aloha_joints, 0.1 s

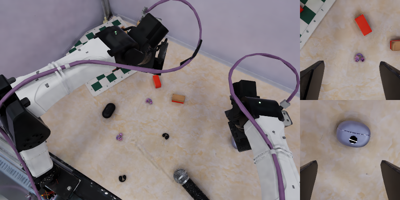R joints 22 124 110 -68 33 71, 437 -201 101, 28 -47 -84, -79 -61 7, 87. L joints -19 112 108 -54 -19 -28, 462 186 195, 58 14 -80, 24 -97 0, 74. Camera 142 -5 753, 35 19 -92, 49 -87 1
[-0.338, 1.946, 1.882, -0.935, -0.332, -0.491, 0.85, 0.383, 2.168, 1.913, -1.185, 0.583, 1.246, 1.00]

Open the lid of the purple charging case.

[-0.338, 1.946, 1.882, -0.933, -0.332, -0.491, 0.86, 0.413, 2.235, 1.909, -1.217, 0.756, 1.486, 0.99]
